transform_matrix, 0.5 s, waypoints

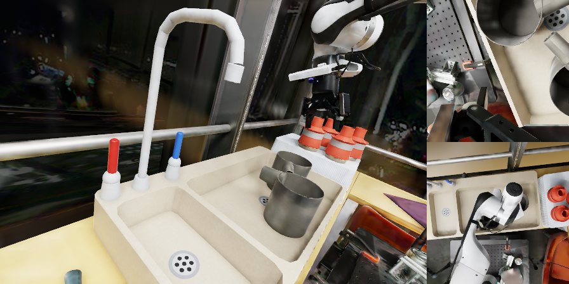R 528 -131 318, -31 7 -95, 90 -28 -32, 91. Camera 313 576 428, 64 -69 -34, -66 -72 23
matrix: 0.288 0.905 -0.314 0.528 0.957 -0.279 0.073 -0.131 -0.022 -0.322 -0.946 0.318; gripper: 0.091

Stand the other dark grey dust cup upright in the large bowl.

matrix: 0.305 0.905 -0.298 0.533 0.952 -0.290 0.095 -0.129 0.000 -0.312 -0.950 0.321
